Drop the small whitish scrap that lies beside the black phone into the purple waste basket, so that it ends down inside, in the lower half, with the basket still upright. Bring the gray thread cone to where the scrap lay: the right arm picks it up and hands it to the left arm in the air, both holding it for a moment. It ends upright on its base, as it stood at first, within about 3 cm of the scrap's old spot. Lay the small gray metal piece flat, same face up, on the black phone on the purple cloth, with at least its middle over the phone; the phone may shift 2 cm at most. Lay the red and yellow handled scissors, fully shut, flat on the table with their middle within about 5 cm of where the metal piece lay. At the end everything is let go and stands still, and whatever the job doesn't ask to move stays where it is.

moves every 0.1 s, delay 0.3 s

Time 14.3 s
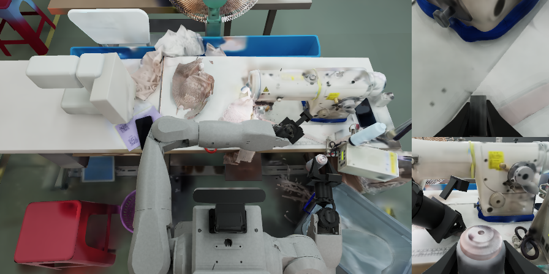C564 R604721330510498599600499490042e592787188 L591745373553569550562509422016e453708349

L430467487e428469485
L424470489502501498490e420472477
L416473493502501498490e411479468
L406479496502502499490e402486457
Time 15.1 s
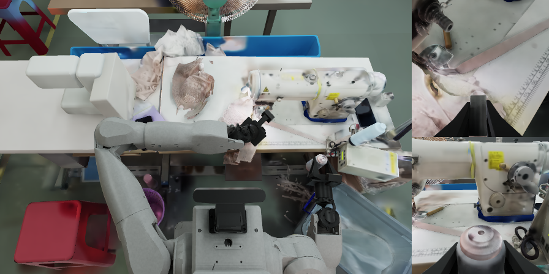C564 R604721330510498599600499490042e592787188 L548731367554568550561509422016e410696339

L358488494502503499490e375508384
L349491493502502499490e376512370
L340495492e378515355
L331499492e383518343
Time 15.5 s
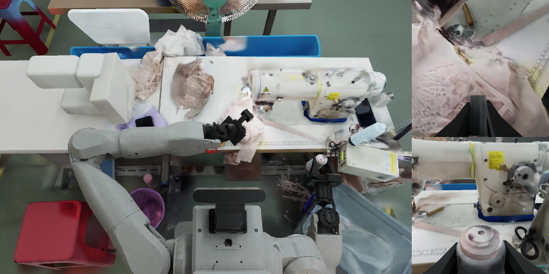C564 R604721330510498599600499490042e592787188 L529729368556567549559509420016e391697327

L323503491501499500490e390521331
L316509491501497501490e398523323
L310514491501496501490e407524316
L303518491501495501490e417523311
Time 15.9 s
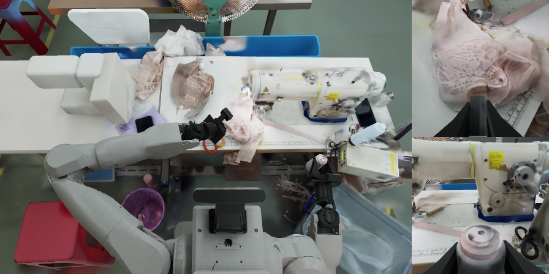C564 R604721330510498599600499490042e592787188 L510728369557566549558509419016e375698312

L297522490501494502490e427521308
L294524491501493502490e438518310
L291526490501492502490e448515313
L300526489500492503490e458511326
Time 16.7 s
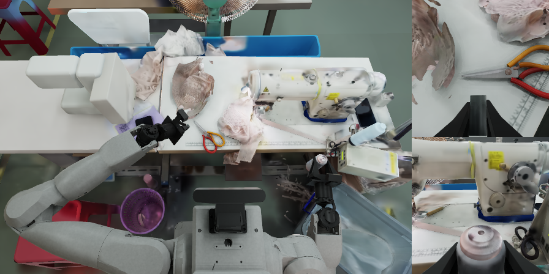C564 R604721330510498599600499490042e592787188 L468732370557565550560509420016e354704274

L406512487500495503490e492499424
L434507489501497503490e496498447
L461502494501498502490e498498469
L487497499
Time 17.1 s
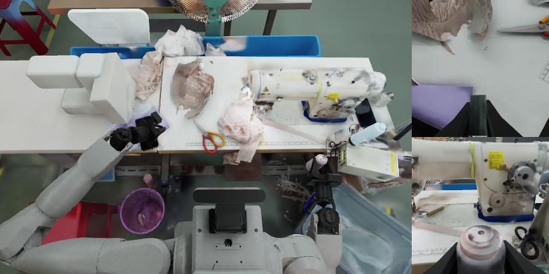C564 R604721330510498599600499490042e592787188 L442737368555566552563508423016e350705254

L503493502
L508492501503502500490
L504492502
L502492502
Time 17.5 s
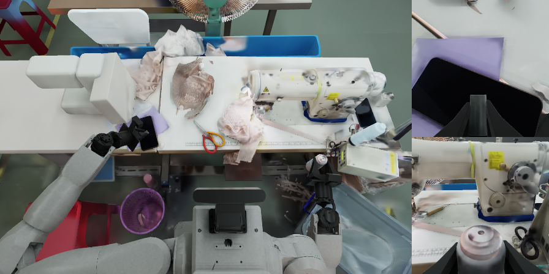C564 R604721330510498599600499490042e592787188 L429740367551568553566509425016e349705242

L501494502
L501496501
hold
hold
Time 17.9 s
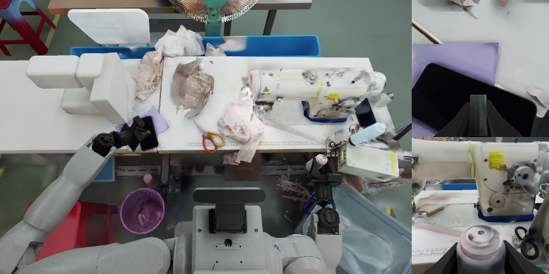C564 R604721330510498599600499490042e592787188 L430739367552567554565510425016e349705243

hold
hold
hold
L499505501
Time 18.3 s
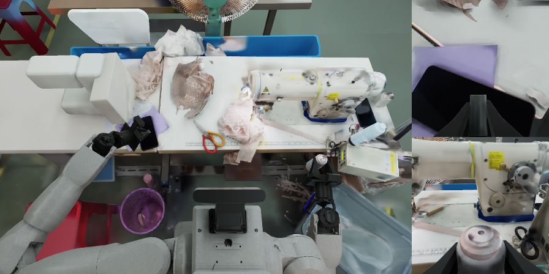C564 R604721330510498599600499490042e592787188 L431738367552566554565510425016e349705243

L498510501
L498513501
L498515500
L499515500
L499514500
L500513499
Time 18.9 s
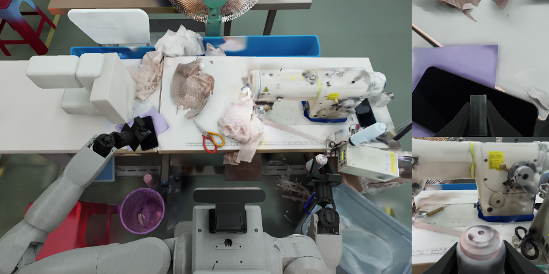C564 R604721330510498599600499490042e592787188 L431741367553566554564511424016e349705243

L500510500
L499506500499500500514
L500504500499500500513
L500503500499500500511
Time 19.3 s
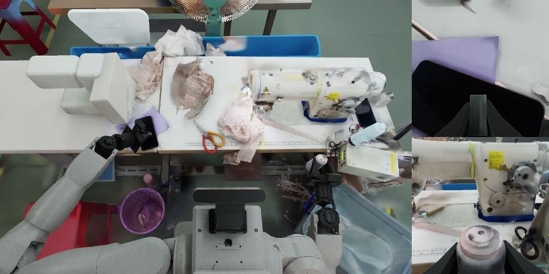C564 R604721330510498599600499490042e592787188 L431744367552566554564511424016e349706243

L500503500
L500503500
L499503500
L500503499
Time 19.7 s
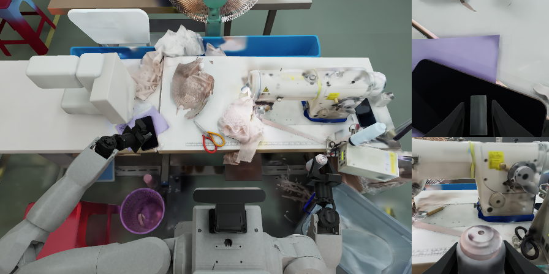C564 R604721330510498599600499490042e592787188 L431745367552566554564511424028e349706243

L500502499
hold
hold
hold
L502488500
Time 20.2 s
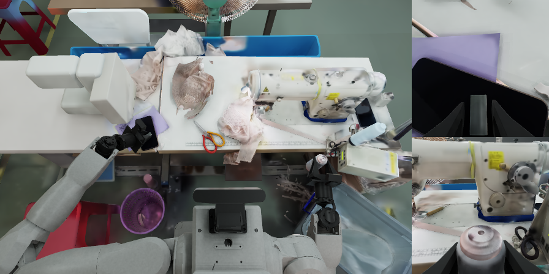C564 R604721330510498599600499490042e592787188 L431745367552566554565511424028e349706244

L504475500
L530473496498511501500
L556475491496522501500
L571484489494528501500
L573488489494529501500
L562492493497530501500
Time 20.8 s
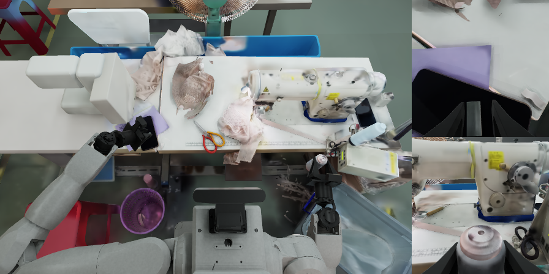C564 R604721330510498599600499490042e592787188 L440737365558569544554508416028e350705251

L556493497499531501500e519506566
L550496499500533501500e522508565
L547501499500534501500e526508564
L543508499501535502500e529507562
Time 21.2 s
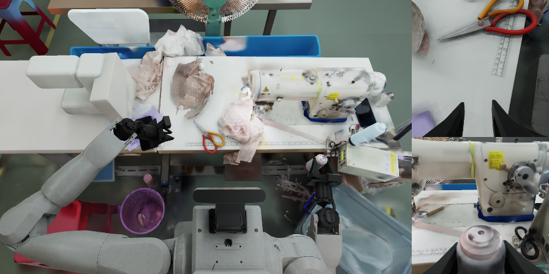C564 R604721330510498599600499490042e592787188 L463734361568572515518503402028e354706273

L541505501502535501500e532506561
L540504502503535501505e535505559
L539504502503535501505e541504560
L539505502503536501500e544503559
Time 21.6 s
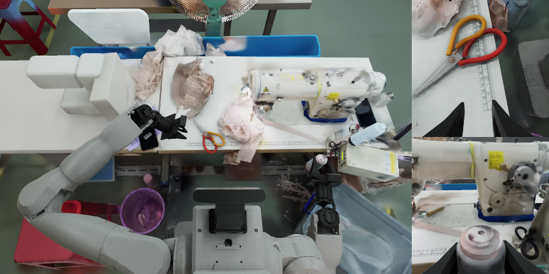C564 R604721330510498599600499490042e592787188 L477735361567573488477504403028e362708293

L539504502503536501500e548501557
L536504502503533502500e548498552
L534502502503531501500e547495547
L529500502503525501500e539492537
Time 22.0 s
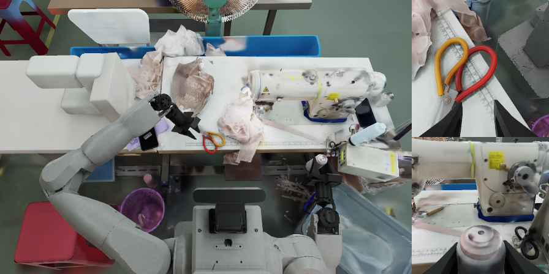C564 R604721330510498599600499490042e592787188 L488737361556574464441506419032e375709311

L523500502502519501500e531490527
L512498502501509500500
L504497502
L497498502
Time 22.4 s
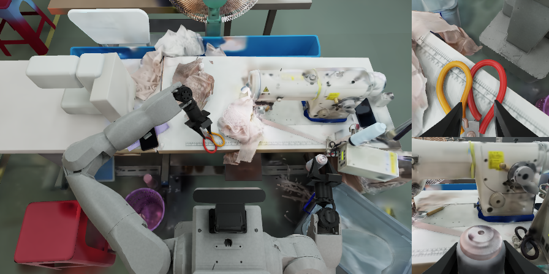C564 R604721330510498599600499490042e592787188 L499739361540577449417506445032e387708324

L497498502
L498498501
hold
hold
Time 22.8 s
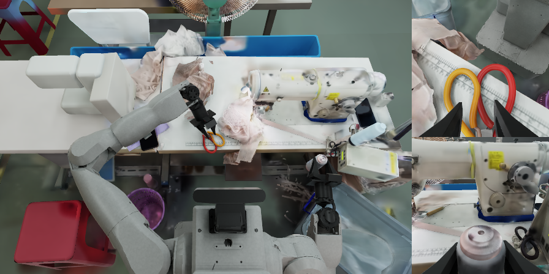C564 R604721330510498599600499490042e592787188 L500739361539577449416507447032e391707327

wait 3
L504506495
L507512491500499500500
L508514490
L507515489500499501500e498495499
L505516492e498495499
L503514494
L503508498
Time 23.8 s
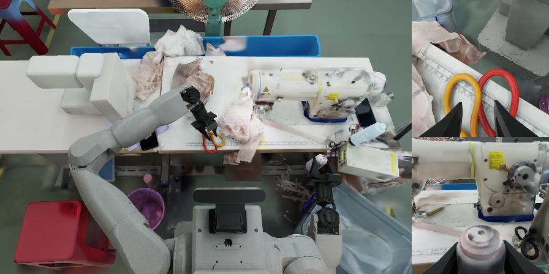C564 R604721330510498599600499490042e592787188 L503743358540576449417507445032e390707327

L502511498
L501511498
L501511498
L500507498500500500469
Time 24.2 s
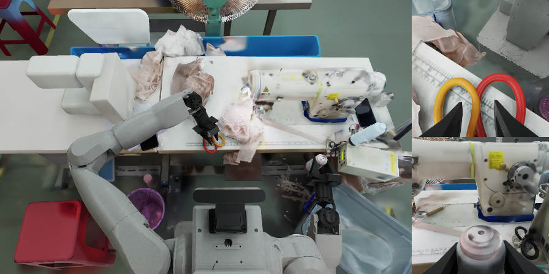C564 R604721330510498599600499490042e592787188 L504746357540577450417507445032e390707327

L501504499500500500469
L501502499500500500483
L500502499500500500486
L500502499500500500486
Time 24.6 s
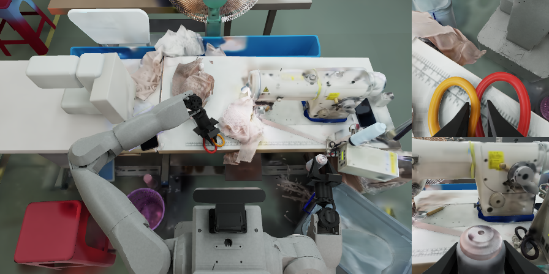C564 R604721330510498599600499490042e592787188 L504749357540577450417507445015e390708327

L500502499500500500486
L500502499
L500502499
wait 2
L500488500
L500475500
L506455501500499500490
L513438503501497499490
L522445509502485499490
L527462512502475499490
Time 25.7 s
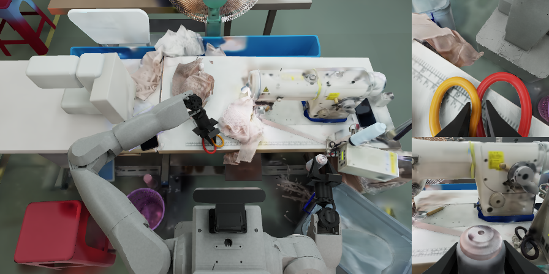C564 R604721330510498599600499490042e592787188 L503744356539576449417505444015e390706327

L526481511500472500490
L523491509499472500490
L529493511500471500490
L534493510500471499490
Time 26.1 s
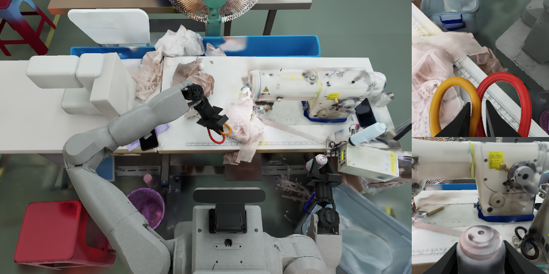C564 R604721330510498599600499490042e592787188 L513728360553577465438507422015e390700327

L552497508499474499490
L568502505499477499490
L583507499499484500490
L588508496498489500490
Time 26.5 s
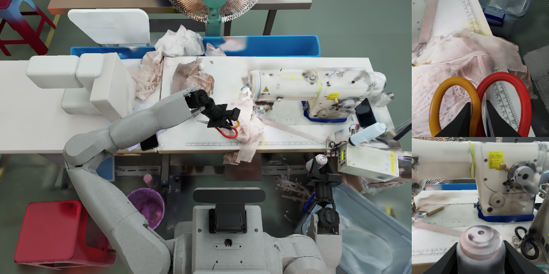C564 R604721330510498599600499490042e592787188 L525727368564577493479508403015e395702330

L592509500498488500490e578493534
L598505507500485500490e585481532
L604504505500485500490e593479529
L611505504501486500490e603483525
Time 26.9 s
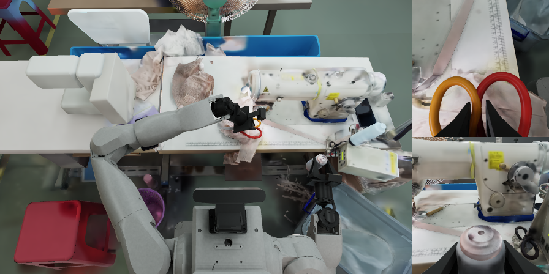C564 R604721330510498599600499490042e592787188 L551732369564577503497506400015e413708340

L611511503500489500490e606487520
L611516503500491500490e608489514
L608520504500494500490e606490508
L606523504501496500490e604489503
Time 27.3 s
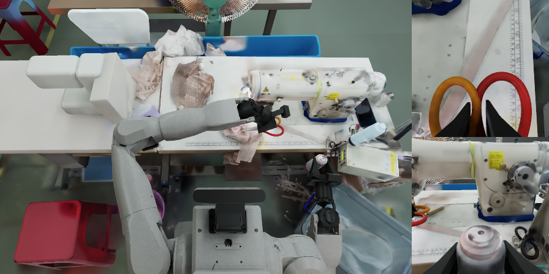C564 R604721330510498599600499490042e592787188 L574734372564576511509506401015e433705346

L587525503501497500490e586489500
L567526502e567491498
L545523500e545492497
L524515498e524494498
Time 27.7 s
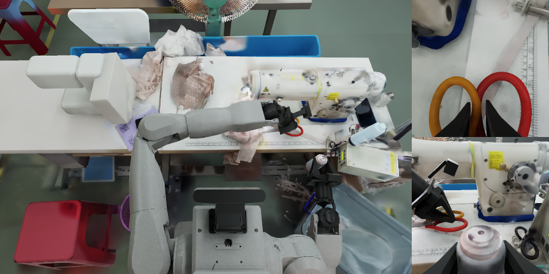C564 R604721330510498599600499490042e592787188 L596741374563577513514506401015e454703349

L510504497
L500503504
L499504506
L499506505
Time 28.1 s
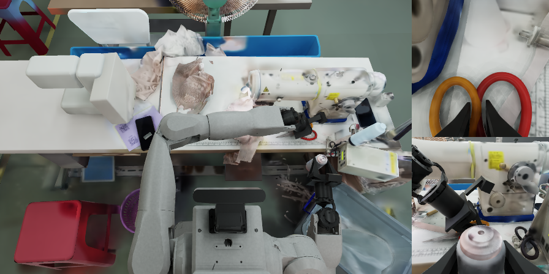C564 R604721330510498599600499490042e592787188 L609748372563576514513507401015e467702349

L499504504500499501514
L499504503500499501509
L499503502500500501507
L498503503
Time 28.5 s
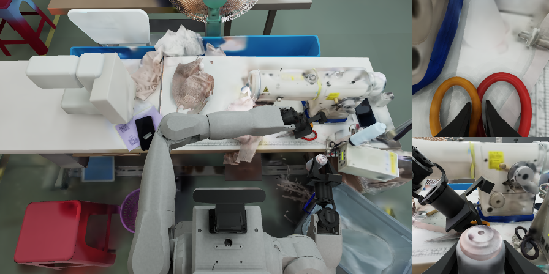C564 R604721330510498599600499490042e592787188 L610748373564575514514507401016e467702349

L498503503
L499503502
L499502502
L498503503
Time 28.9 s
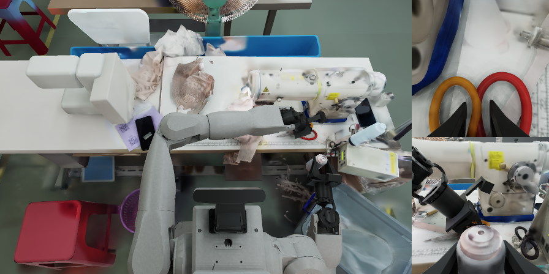C564 R604721330510498599600499490042e592787188 L610748373564575514513507401023e467702349

L498502503
L499502502
L499502502
L499502502
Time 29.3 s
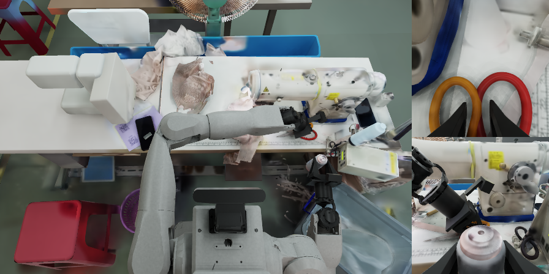C564 R604721330510498599600499490042e592787188 L610748374564576513513506401023e467701349

L499502502
L499502501
L499502501
L499502501
L499502501
L499502501
L499502501
L497491500500499501506
L496481499500499500506
L473472494500500500506
L452464491
L435458491e431471500
L430458494e426467495
L426461492e423468490
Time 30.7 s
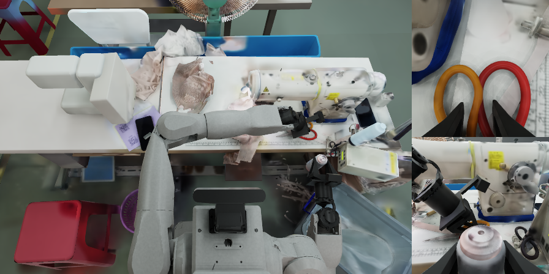C564 R604721330510498599600499490042e592787188 L601745371562578513513506401030e460698349

L421464488e419472484
L415472486e413478477
L407477487e407482470
L399482488e400488462
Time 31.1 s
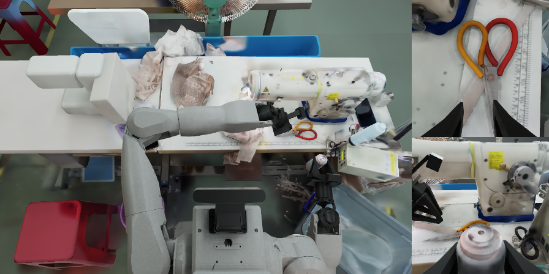C564 R604721330510498599600499490042e592787188 L578734371562577516515508401030e437690347

L392483488e395492453
L385484487e391497443
L377485485e387502432
L371487484500501499500e386505422
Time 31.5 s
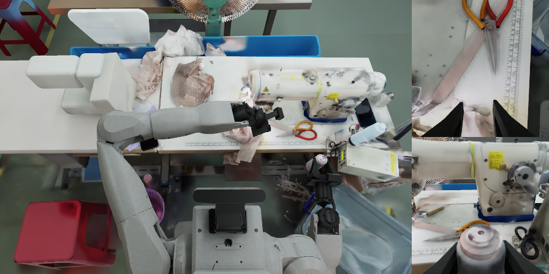C564 R604721330510498599600499490042e592787188 L555732368561578515515507401030e416687340

L364489482500502501500e387509413
L358493480500503504500e391511407
L353496479499505507500e396514401
L349501477498506511508e404515400
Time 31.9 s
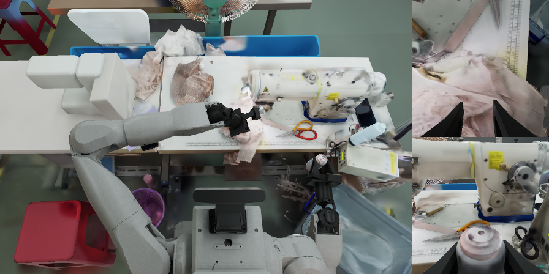C564 R604721330510498599600499490042e592787188 L533731367561578514514507401030e396687330

L346505476497508515508e412516400
L344509474497509519509e421518401
L343512474496510522506e429519404
L345514474496510524508e438521408
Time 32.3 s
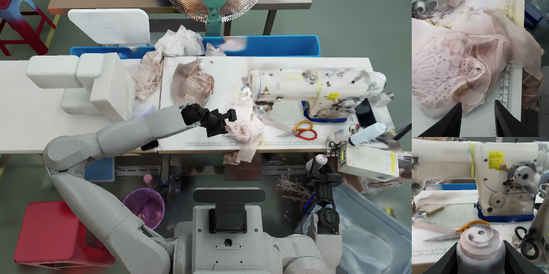C564 R604721330510498599600499490042e592787188 L510731366558581511510507401036e379689316

L348515474495510525505e447522413
L360515476495509524506e456522421
L374513478495508522500e465522431
L398509481496506518500e474519445
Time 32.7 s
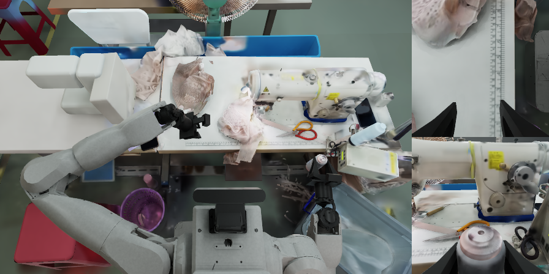C564 R604721330510498599600499490042e592787188 L480735362546589505500506400045e365693299

L424507486497504514500e482515459
L462502493499501506500e491508478
L492497496
L506493497501503499500
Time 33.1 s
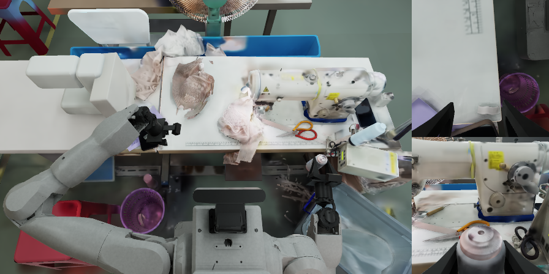C564 R604721330510498599600499490042e592787188 L444740356524597498492500400048e357698283

L506493497501503499500
L504493498
L504493498
L503495499
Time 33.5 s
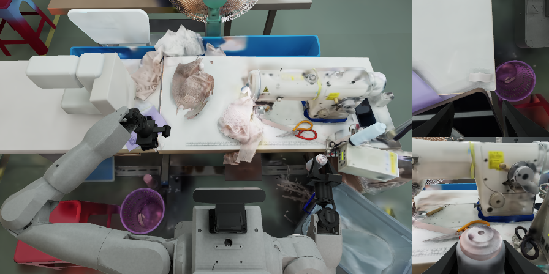C564 R604721330510498599600499490042e592787188 L440741356523597498493500400048e355700278

L502498499
L501499499
hold
hold
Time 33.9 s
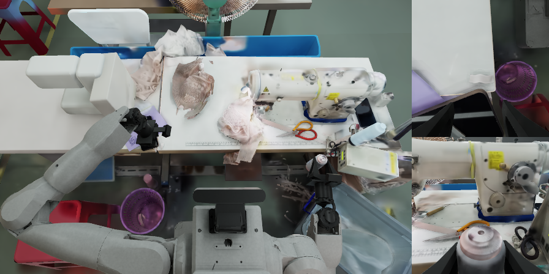C564 R604721330510498599600499490042e592787188 L441740356524597499492501400048e355700278

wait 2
L505505498
L510510497
L512511496499501500500
L511511496
L507512497
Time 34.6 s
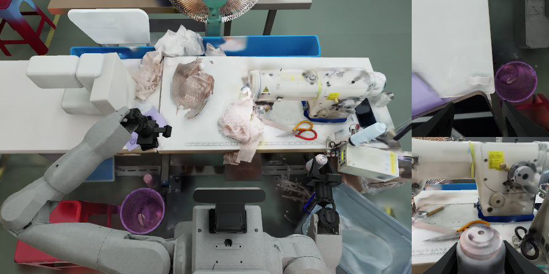C564 R604721330510498599600499490042e592787188 L443740355524597499491502400048e355700279

L505513497
L503512498e501510501
L502511498e501510501
L501511498
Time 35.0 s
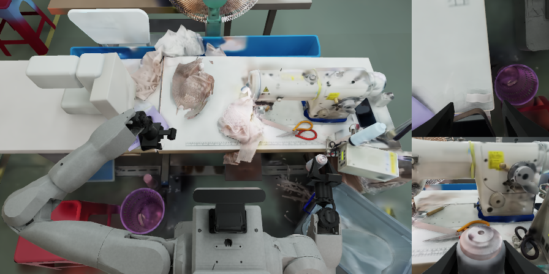C564 R604721330510498599600499490042e592787188 L446744354524597499490501401048e356701280

L500511498
L499505499
L499502500
hold
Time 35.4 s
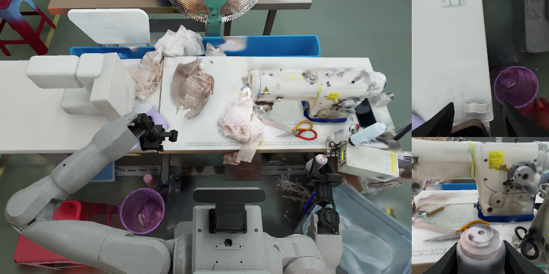C564 R604721330510498599600499490042e592787188 L447748353525597497490500401048e356703280

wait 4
L499503502
L499505504
L499506503
L500506502
L500504501500501500472
